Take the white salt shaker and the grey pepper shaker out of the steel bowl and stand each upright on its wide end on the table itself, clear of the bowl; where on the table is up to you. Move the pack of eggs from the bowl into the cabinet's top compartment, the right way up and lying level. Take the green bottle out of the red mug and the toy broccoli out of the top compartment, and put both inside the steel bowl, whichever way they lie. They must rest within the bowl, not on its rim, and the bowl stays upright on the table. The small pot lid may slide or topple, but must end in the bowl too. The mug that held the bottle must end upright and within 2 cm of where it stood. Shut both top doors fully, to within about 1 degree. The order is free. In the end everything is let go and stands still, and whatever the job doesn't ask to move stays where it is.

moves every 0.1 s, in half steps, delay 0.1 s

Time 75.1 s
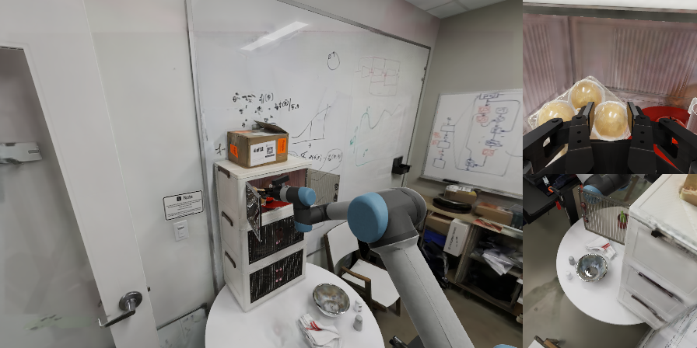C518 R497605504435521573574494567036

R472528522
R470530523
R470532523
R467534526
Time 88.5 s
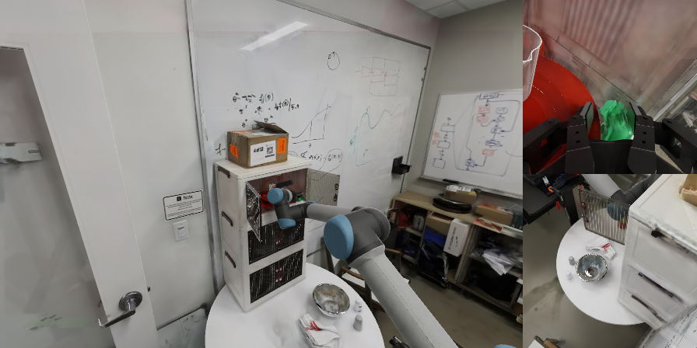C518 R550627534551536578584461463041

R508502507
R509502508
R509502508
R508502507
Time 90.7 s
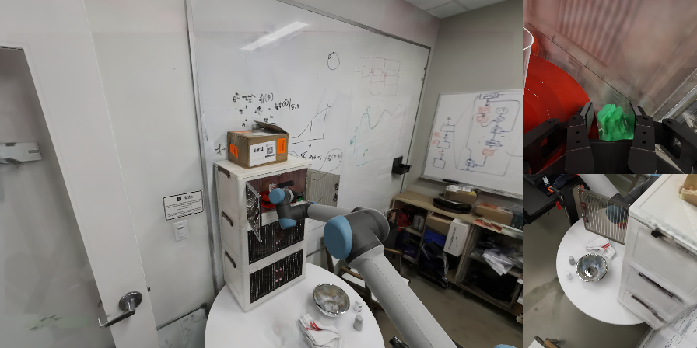C518 R552628537551536578584461463036

R499502498500500500470
R499502498500500500470
R499502498500500500470
hold
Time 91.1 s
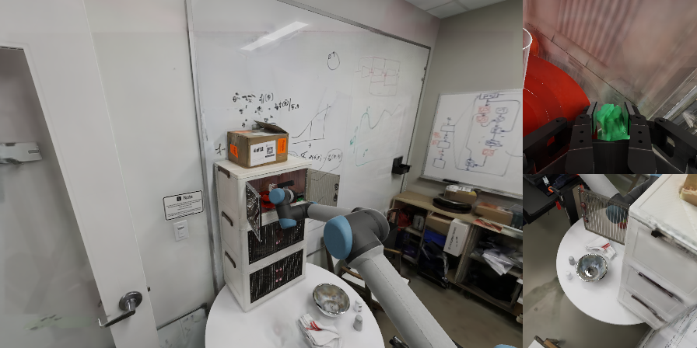C518 R553628537551536578584461462030

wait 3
R496494501
R494486502
R492478503
R491472505
R488462504505498496490
R485454504509498493490
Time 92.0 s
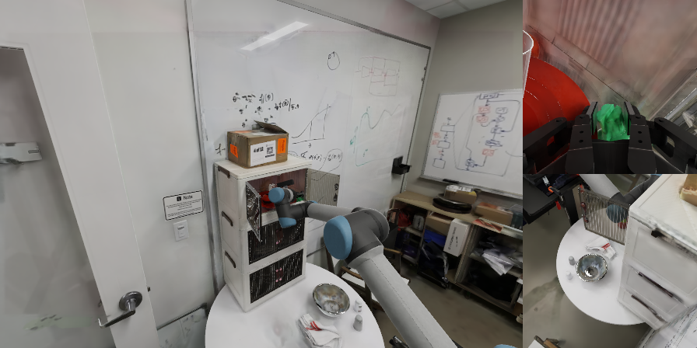C518 R552626537551536578584461463029

R478444497519492488490
R470436491526486485490
R460432478531474484490
R454430467533464484490
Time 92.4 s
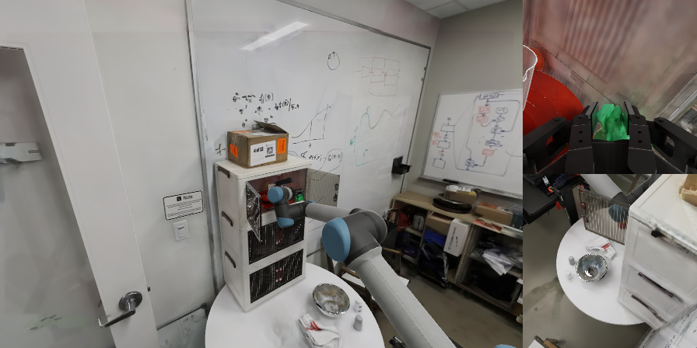C518 R550622537551531580583460462029

R457426445529454488490
R463420423523448490490
R474410398515442493490
R485402377510440497490
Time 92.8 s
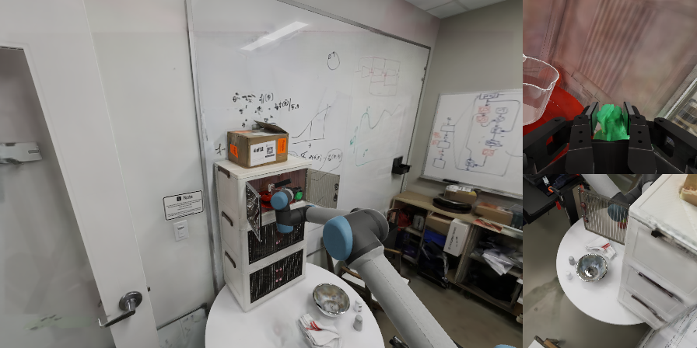C518 R545614531537517591587459473029

R494396362504438499490
R501394355500438500490
R503416386500452500490
R503416384498452501490
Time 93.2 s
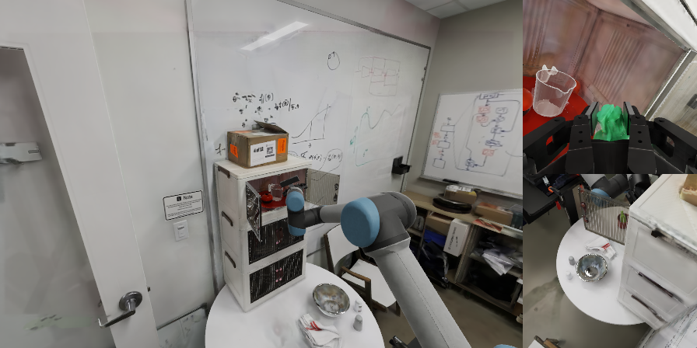C518 R543603517513515598591458495029

R503416381498450501490
R503432406498462501490
R504446431501472502490
R502464458501484502490
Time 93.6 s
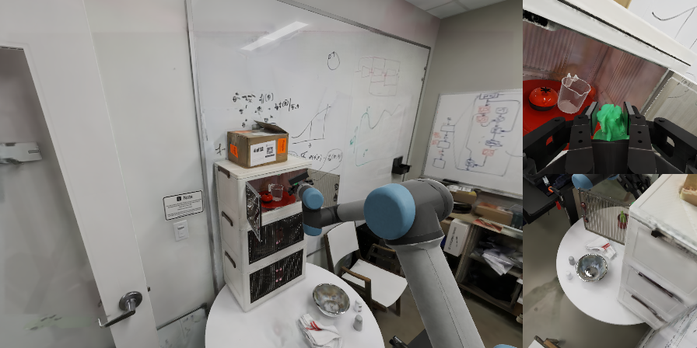C518 R543595504494517598590459513029

R503476478503492500490
R501482489
R504484495
R503486498
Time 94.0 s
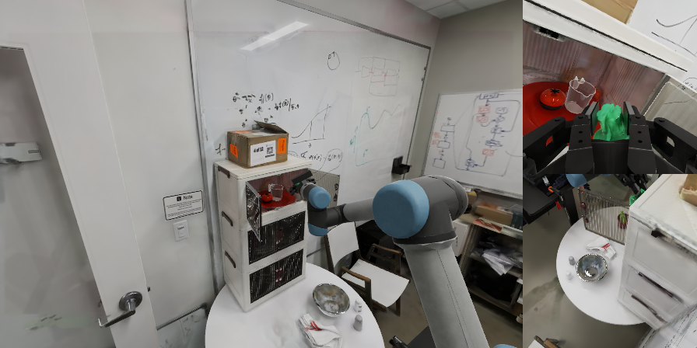C518 R543593500488516598589459517029

R503490500
R501494502
hold
hold
